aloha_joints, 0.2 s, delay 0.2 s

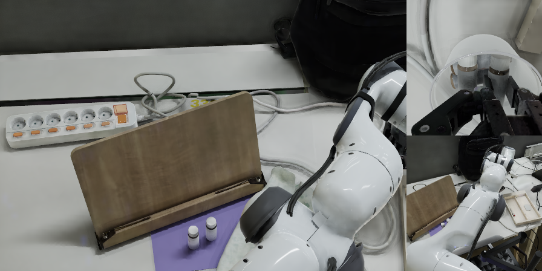R joints -48 81 14 -28 -6 99 -136, 563 -512 48, -3 19 -98, -100 -2 3, 23. Camera -204 -44 1365, 55 -3 -83, -6 -100 0
[-0.843, 1.415, 0.238, -0.485, -0.112, 1.730, -2.366, 0.26]

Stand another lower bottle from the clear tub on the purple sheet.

[-0.877, 1.179, 0.244, -0.764, -0.098, 1.768, -2.341, 0.00]
